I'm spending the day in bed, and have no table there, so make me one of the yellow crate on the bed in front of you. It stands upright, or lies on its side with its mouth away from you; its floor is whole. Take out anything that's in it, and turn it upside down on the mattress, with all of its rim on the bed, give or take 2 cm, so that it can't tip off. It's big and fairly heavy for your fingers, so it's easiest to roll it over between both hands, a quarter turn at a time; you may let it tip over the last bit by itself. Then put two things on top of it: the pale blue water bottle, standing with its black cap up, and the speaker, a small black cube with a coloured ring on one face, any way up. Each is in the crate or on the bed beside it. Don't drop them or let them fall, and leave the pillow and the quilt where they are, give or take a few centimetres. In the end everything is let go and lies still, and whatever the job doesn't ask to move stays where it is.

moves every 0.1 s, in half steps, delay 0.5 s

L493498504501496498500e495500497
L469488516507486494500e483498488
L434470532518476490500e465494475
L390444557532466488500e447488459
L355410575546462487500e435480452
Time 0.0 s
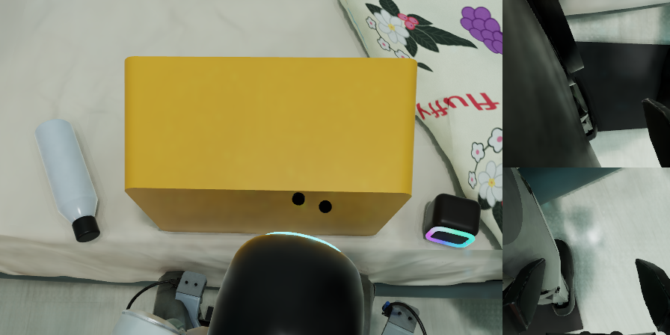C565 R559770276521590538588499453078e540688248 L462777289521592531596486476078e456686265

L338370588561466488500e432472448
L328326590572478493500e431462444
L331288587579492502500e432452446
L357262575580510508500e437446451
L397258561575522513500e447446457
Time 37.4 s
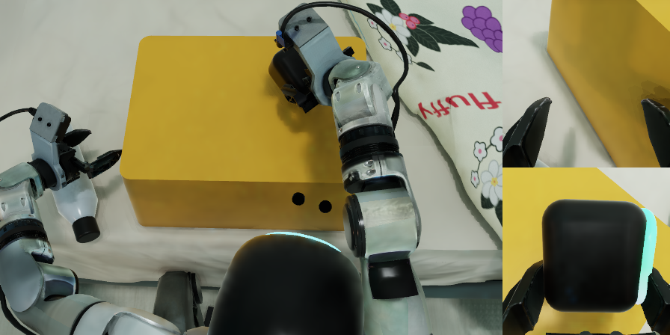C565 R515657360469578555579489560071e528619291 L429691356557543570581485444077e426657282

R516496455477498497490e496486491
R512496464481500498490e496490493
R504494472488500501490e497490495
R498496482492498502490e499494496
R494498491e500498498
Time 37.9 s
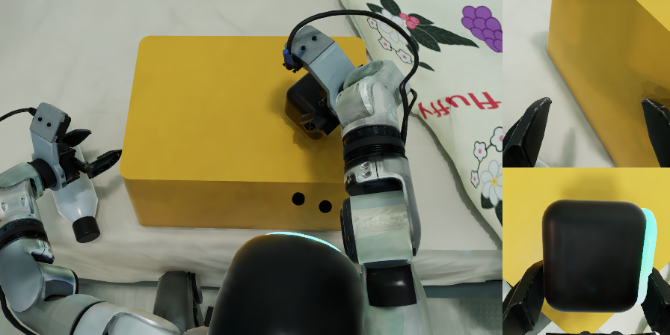C565 R521658347475591534574496567071e527614288 L429691356557543570581485444077e426657282

R491500498
R490498500
R488500501
R488500501
R488500501
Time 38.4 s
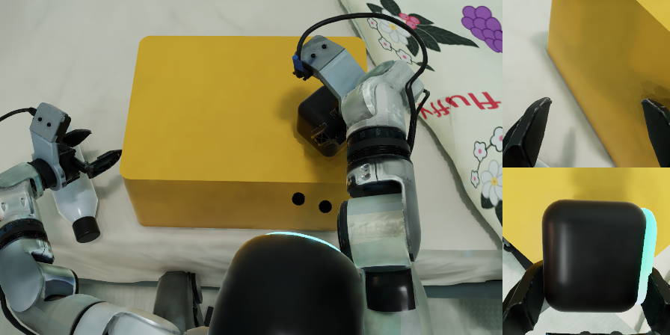C565 R524657342477594526574500567071e526612286 L429691356557543570581485444077e426657282

R492498502
hold
hold
hold
hold
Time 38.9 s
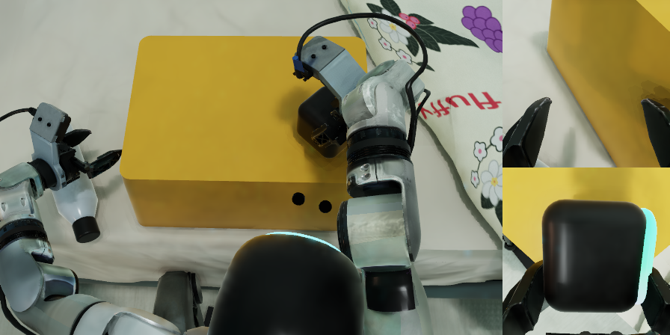C565 R523657342476594525574501567070e526612287 L429691356557543570581485444077e426657282

R500508500
R500512500
R500516500
R500518498
R500516498
R501514498
R503512497
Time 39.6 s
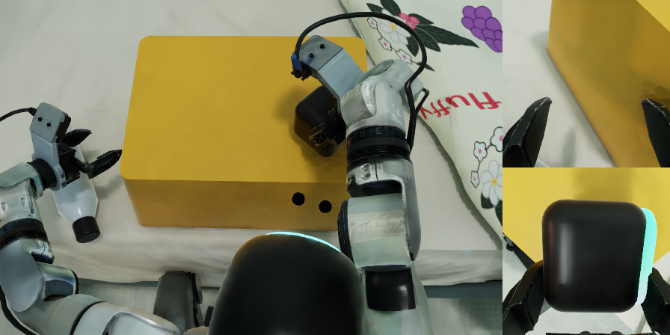C565 R523657342475594525573501568070e526612287 L429691356557543570581485444077e426657282

R503512497e529498501
R501512496e531500501
R501512496
R497512497
R500512498
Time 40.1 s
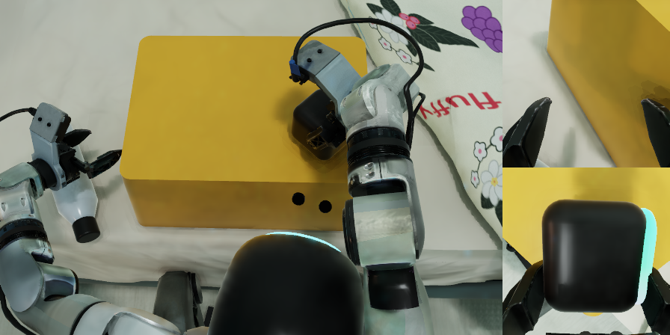C565 R523660343475594525573501568070e528613287 L429691356557543570581485444077e426657282

R500512498
R501512496
R501514494
R501518494
R499518496496500499490
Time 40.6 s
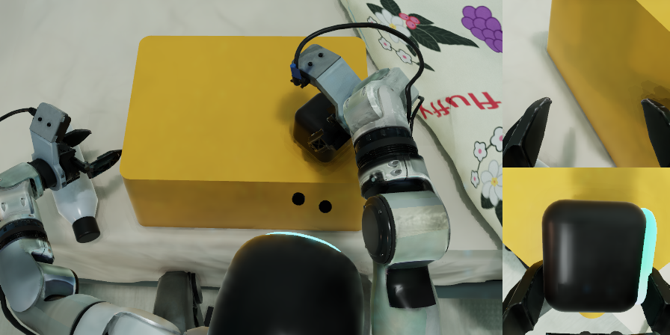C565 R523662343475594525573501568070e533613288 L429691356557543570581485444077e426657282

R499516496
R501516494
R501516494
R500516492
R500516492
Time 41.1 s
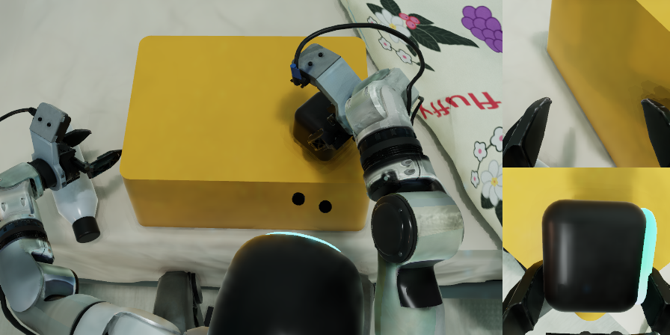C565 R523662343475593526573501568070e535614288 L429691356557543570581485444077e426657282

R500516492
R500514492
R501514494
R501514494
R501514494
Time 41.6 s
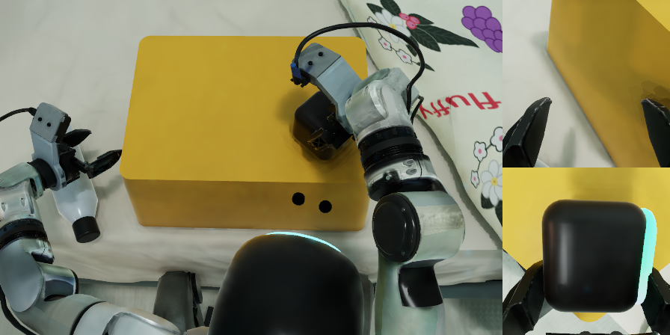C565 R523662344475593526573501568070e536614288 L429691356557543570581485444077e426657282

R501514494
R501514494
R501514494
R501514494
R501514494
R501514494
R499516494
R499520496
R499522496
R500526498
R501528498
R501526496496500499514
R500500500500500500509
R500500500500500500508
R497480507
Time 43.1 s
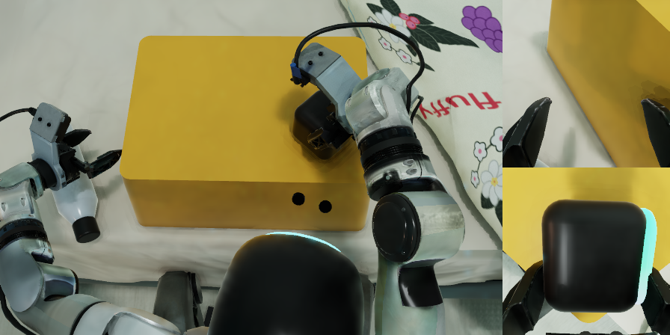C565 R523662344475593526573500568070e536615288 L429691356557543570581485444077e426657282

R497484505
R497484507
R497472505
R499460504
R500456502
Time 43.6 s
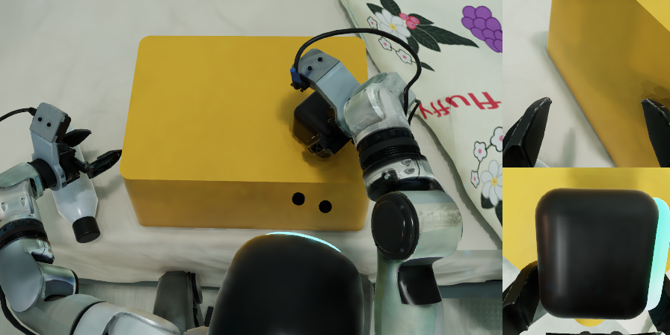C565 R523665343476594524573501568077e536616289 L429691356557543570581485444077e426657282

R504456501
R504456501
R504456501
R502456501
R502456501
R502466501
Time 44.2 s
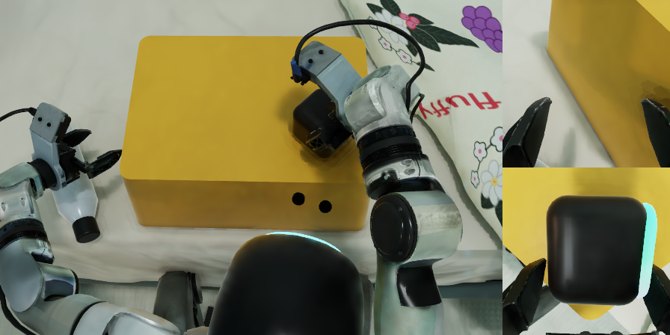C565 R523660343474593525573502568077e535614288 L429691356557543570581485444077e426657282

R504466501507500503500
R504462501509500504500
R502458500510500506500
R500462498510498508500
R500460498508498508500
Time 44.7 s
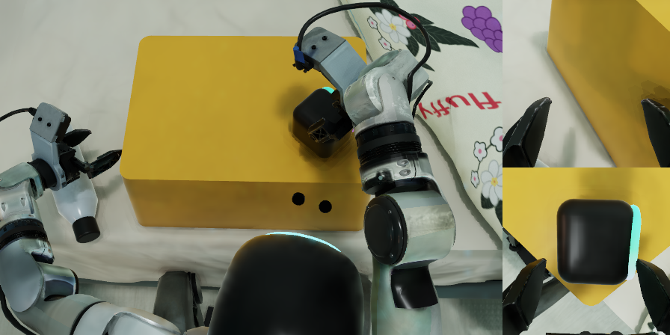C565 R523653343474593525573502568077e533613288 L429691356557543570581485444077e426657282

R498460499509498510500
R498464500508498508500
R498474500508500506500
R496484501
R496490499
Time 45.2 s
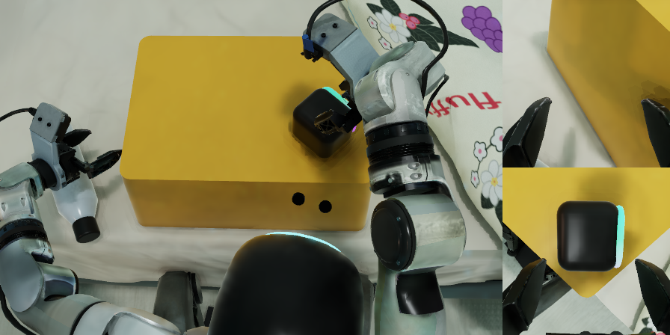C565 R525646343472591531574500567077e534610285 L429691356557543570581485444077e426657282

R498494500
R496494501
R496494501
R498494500
R498494500
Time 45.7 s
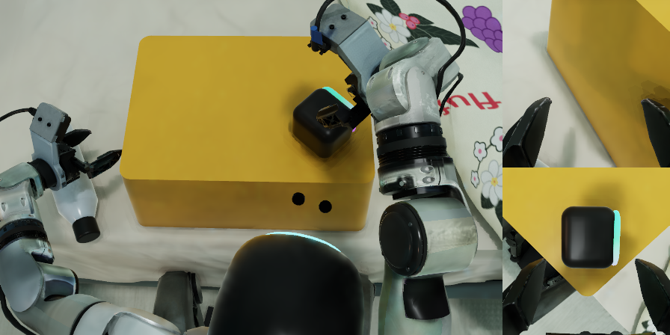C565 R525642342469589533574501567077e536608284 L429691356557543570581485444077e426657282

hold
hold
hold
L499498502e500498502
L493498506500494500500e500498500
